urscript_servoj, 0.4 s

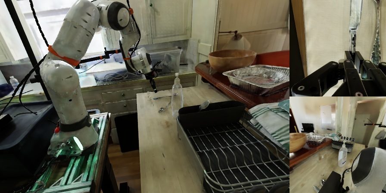R joints 33 39 17 -108 -47 144 -90, 443 469 42, 26 -8 -96, -10 -99 5, 10. Camera 288 -562 514, 5 90 -44, 99 -11 -10
servoj([0.5696, 0.6873, 0.3042, -1.8814, -0.8199, 2.5187, -1.5782])
rq_move(224)

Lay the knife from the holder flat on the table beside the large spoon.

servoj([0.5850, 0.7558, 0.2845, -1.8312, -0.8559, 2.5870, -1.5627])
rq_move(254)
